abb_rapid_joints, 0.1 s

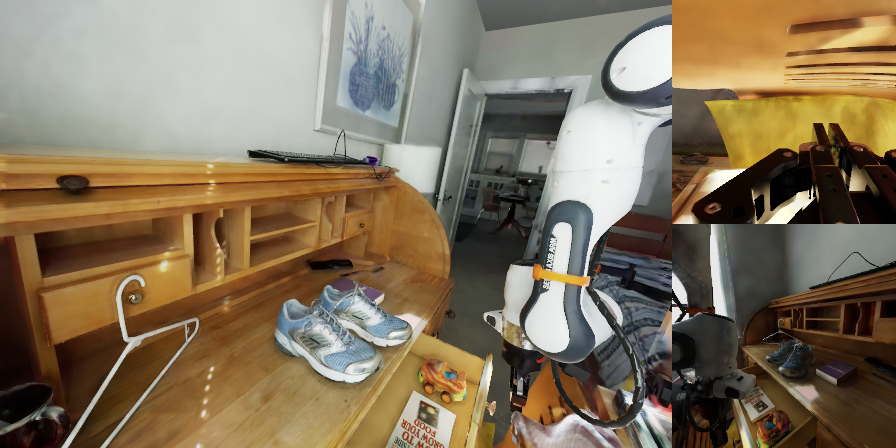R joints -25 30 -8 -158 -3 182 -29, 245 -190 78, -14 0 -99, 2 100 0, 8. Camera 371 475 592, 50 -83 -25, -84 -54 10
MoveAbsJ [-25.3,30.3,-8.0,-158.1,-3.0,182.3,-28.8], vmax, fine, tool0;
g_MoveTo 8.3;

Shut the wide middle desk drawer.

MoveAbsJ [-27.0,35.5,-5.7,-154.9,-2.4,185.4,-27.7], vmax, fine, tool0;
g_MoveTo 8.5;
